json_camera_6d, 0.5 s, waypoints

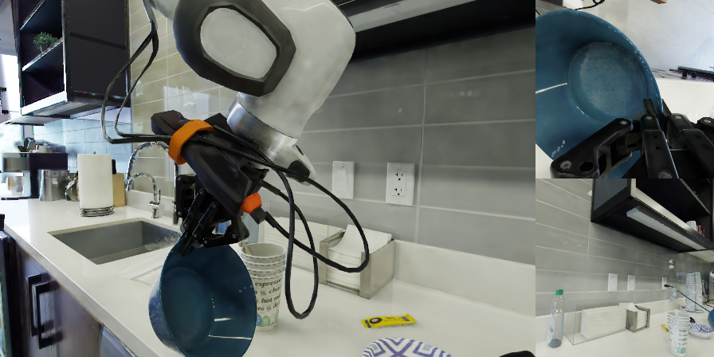R -116 95 432, -54 78 33, -70 -63 33, 4. Camera 341, 1 -100 -9
{"arm": {"position": [-0.116, 0.095, 0.432], "rotation": [-0.468, 0.052, -0.882, -0.702, -0.629, 0.335], "gripper": 0.004}}

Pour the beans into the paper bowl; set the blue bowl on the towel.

{"arm": {"position": [-0.187, 0.102, 0.470], "rotation": [-0.331, 0.100, -0.938, -0.825, -0.513, 0.236], "gripper": 0.000}}
